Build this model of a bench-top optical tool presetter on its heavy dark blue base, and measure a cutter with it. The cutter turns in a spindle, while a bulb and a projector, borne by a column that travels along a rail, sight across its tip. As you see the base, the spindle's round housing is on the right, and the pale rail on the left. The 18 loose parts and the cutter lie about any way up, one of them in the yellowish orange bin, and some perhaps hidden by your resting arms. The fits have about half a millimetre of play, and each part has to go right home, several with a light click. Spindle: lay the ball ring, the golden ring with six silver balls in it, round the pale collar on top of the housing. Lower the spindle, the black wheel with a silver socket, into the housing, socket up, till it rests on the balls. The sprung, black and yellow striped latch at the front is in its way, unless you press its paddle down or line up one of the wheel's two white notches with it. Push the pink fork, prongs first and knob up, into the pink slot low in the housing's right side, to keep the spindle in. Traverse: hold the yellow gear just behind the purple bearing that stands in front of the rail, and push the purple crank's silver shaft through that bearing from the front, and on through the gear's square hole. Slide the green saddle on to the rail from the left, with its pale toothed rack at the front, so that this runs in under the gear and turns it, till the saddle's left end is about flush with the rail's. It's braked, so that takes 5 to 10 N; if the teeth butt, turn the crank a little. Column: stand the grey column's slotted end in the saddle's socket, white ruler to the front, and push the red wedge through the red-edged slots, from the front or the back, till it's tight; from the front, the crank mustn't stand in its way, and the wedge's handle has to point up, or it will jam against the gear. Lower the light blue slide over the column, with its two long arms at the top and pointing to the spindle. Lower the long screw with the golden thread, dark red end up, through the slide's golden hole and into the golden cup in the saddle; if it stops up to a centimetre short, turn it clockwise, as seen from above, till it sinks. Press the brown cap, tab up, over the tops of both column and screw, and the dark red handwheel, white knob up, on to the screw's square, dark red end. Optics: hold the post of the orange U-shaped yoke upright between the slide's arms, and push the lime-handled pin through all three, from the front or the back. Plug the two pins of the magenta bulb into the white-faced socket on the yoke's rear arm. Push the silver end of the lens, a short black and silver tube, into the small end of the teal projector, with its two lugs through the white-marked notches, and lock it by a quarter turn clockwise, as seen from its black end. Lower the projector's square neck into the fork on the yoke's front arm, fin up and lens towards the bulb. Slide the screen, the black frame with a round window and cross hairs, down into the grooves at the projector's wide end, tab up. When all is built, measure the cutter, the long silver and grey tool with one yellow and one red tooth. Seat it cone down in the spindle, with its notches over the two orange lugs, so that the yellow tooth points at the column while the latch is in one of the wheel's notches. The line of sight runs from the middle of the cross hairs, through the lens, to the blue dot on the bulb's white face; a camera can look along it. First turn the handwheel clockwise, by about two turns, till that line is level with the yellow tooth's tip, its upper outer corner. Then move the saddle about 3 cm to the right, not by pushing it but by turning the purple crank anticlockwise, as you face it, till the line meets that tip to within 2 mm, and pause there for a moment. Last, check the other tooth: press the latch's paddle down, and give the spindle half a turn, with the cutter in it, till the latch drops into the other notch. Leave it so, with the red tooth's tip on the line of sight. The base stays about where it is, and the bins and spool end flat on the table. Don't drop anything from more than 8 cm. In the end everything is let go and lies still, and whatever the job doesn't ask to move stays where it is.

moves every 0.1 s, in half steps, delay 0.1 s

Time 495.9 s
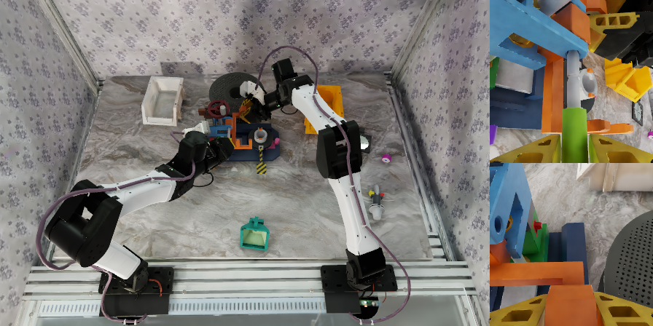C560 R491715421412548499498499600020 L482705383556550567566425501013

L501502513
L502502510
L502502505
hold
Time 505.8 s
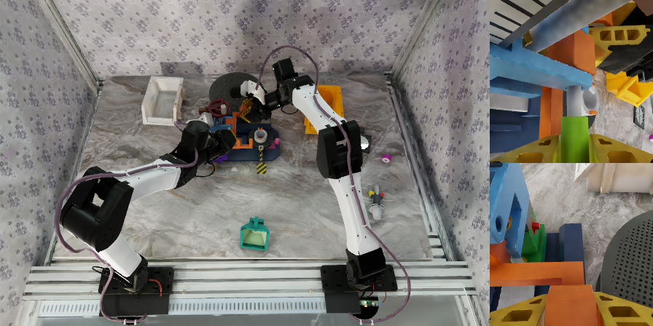C560 R492714421412548500499498600020 L483706390558551563566424501013

L483488530509484500490
L482488532509484500490
L484488533509486500490
L487488534509486500490
L486488537509486500490
L486488537509486500490
L486488537509486500490
L486488537509486500490
L486488537509486500490
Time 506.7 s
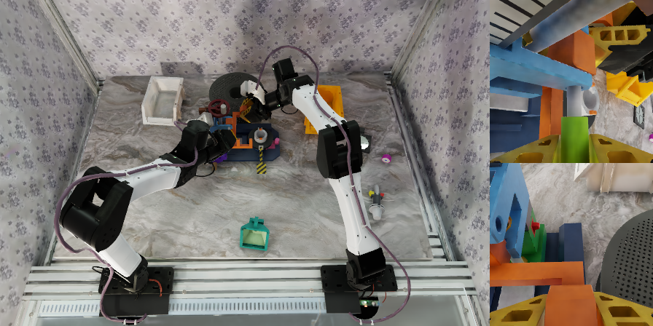C560 R492715421412548500499498600020 L483706390558551563566425501013

L488488536511486499490
L488488536511486499490
L486488537511484499490
L486488537511484499490
L486488537511484499490
L486488537511484499490
L486488537511484499490
L486488537511484499490
L488488536511484499490
L488488527511484499490
L488486517511484499490
L488486508511482499490
L485486500513480499490
L483486506513482500490
L482486508513484500490
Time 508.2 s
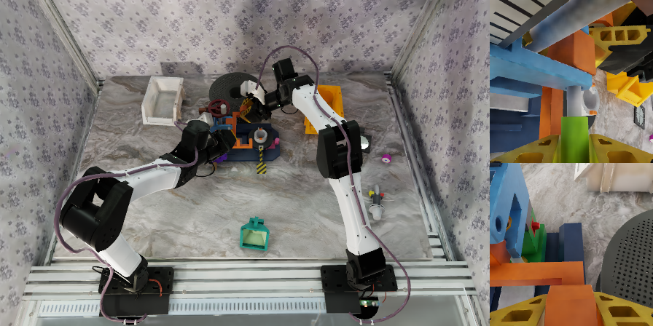C560 R492714421412548500499498600020 L483706390558551564566425501013

L483488512511486504490
L486488513508486507490
L482488515507484501490
L480488518505482498490
L479488521506480495490
L477488522508478494490
L481486522511480499490
L486486522512482503490
L483486525512482501490
L481488531511482499490
L482486532511482499490
L481486535511482499490
L486486537511484499490
L485486540511484499490
L485486540511484499490
L485486540511484499490
L485486540511484499490
L484486538511484499490
L485486540511484499490
L485486540511484499490
L484486538511484499490
L487486539511484499490
L484486538511484499490
L484486538511484499490
L486486537511484499490
L487486539511484499490
L485486540511484499490
L500500500500500500490
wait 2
L497500503
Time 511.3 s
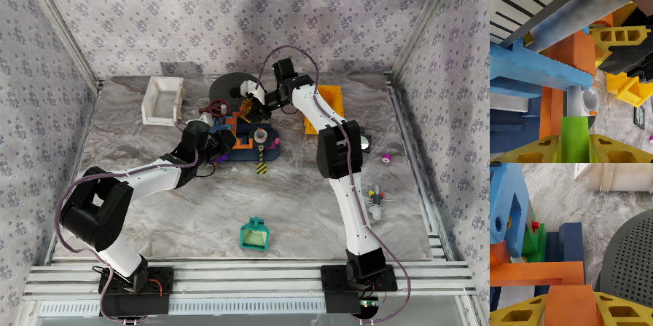C560 R492714421412548500499498600020 L483706390558551564566424501013

L497500503
L495496502504492500490
L492492501507488501490
L487488501509484500490
L483484501511480499490
L483484506513482500490
L483484510515486500490
L485486511511486504490
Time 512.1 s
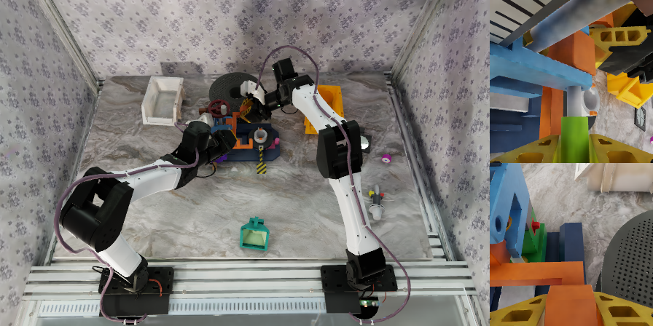C560 R492714421412548500499498600020 L483706390557551564566425501013

L486486513508486507490
L483488516505484502490
L480488518505480496490
L479486521506478495490
L477486522509476491490
L479486523512478497490
L482484524512480503490
L481484526512482501490
L481486531511482499490
L482484532511482499490
L483484534511482499490
L486484537511484499490
L485484540511484499490
L485484540511484499490
L485484540511484499490
L485484540511484499490
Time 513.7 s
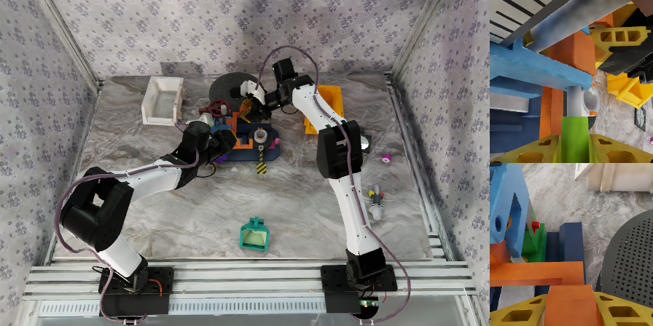C560 R492715421412548500499498600020 L483706390557551564566425501013

L484484538511484499490
L484484538511484499490
L485484540511484499490
L484484538511484499490
L484484538511484499490
L484484538511484499490
L484484538511484499490
L486484537511484499490
L484484538511484499490
L484484538511484499490
L500500500500500500490
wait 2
L497500503
L497500503501498502514
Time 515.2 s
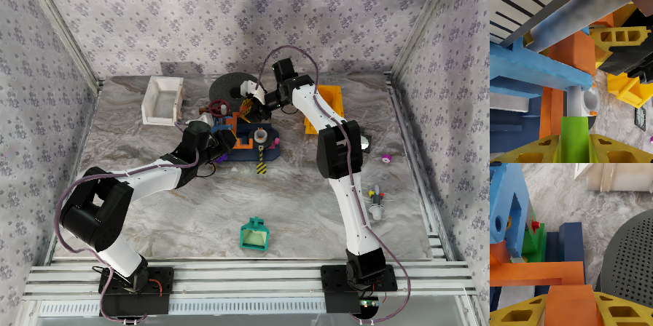C560 R492715421412548500499498600020 L483706390557551564566425501013

L497500503501498502512
L497500503501498502509
R502498505 L496496502
R502498505 L495496502
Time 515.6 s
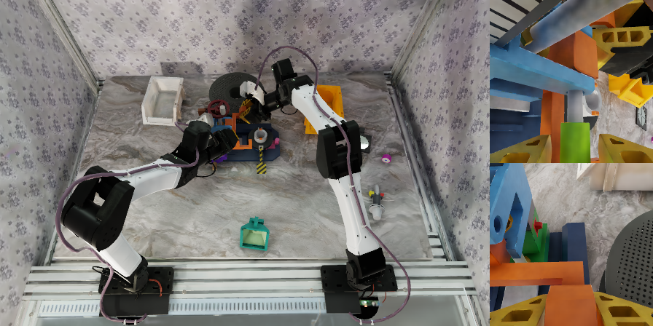C560 R491715420413548499498499600020 L483707390557552564566425502024

R502498505 L495496502
R502498505 L496494491504494505500
R502498505 L497494479506494508500
R502498504 L494494481505494506500
R502498504 L494494472506494508500
R502498504 L493494466506496508500
R502498504 L493494459506496508500
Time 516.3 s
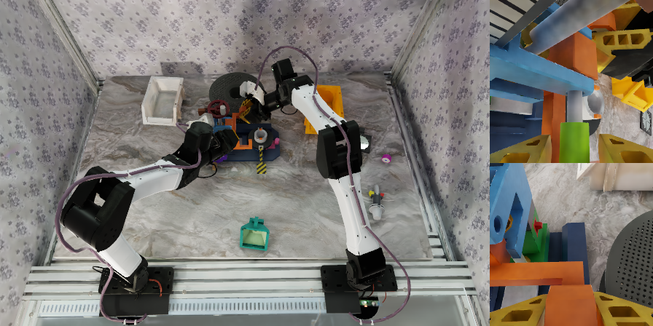C560 R491715420413548499498499600020 L483706389553552567569428502024

R502498504 L492496464503498507500
R502498504 L493500466503498507500
R502498504 L492504464501498508500
R502498504 L493504459501498508500
